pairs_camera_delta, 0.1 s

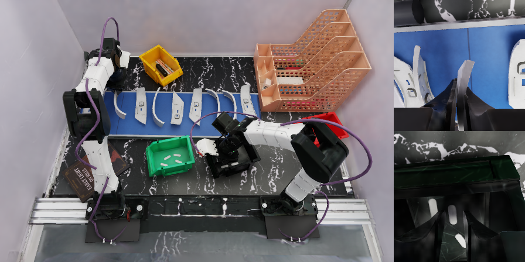R 105 110 998, -37 52 77, -25 -85 46, 21. L -327 -166 1050, -16 13 98, 97 19 14, 4. Camera 946, 1 -49 -87

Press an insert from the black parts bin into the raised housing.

R: position x=+0 y=+4 z=+5 rotation rx=+0.2 ry=-0.2 rz=+0.1 grip=-1 | L: position x=+18 y=-17 z=-38 rotation rx=+1.8 ry=-4.3 rz=+7.8 grip=-4
